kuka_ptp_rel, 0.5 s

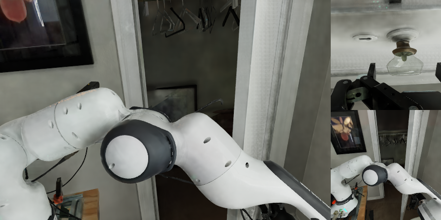R joints -17 69 -16 -73 91 71 -49, 664 -40 119, 21 98 1, 3 -2 100, 85. Camera 265 -498 647, 21 90 -39, 97 -25 -6

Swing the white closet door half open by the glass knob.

PTP_REL {A1 -3.17, A2 -0.75, A3 0.07, A4 -1.12, A5 -1.00, A6 -0.78, A7 -0.37}
GRIP(84.1)
